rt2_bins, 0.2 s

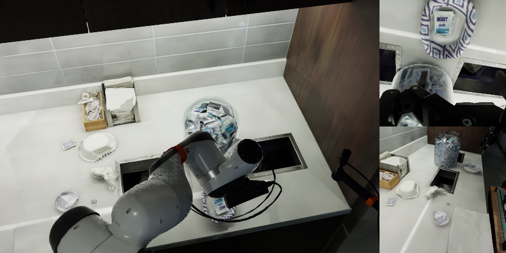R 314 -283 204, 33 10 -94, -28 96 1, 88. Camera -359 -95 1322, 63 -8 -77, -13 -99 0

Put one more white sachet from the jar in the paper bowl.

0 128 127 127 128 128 128 0
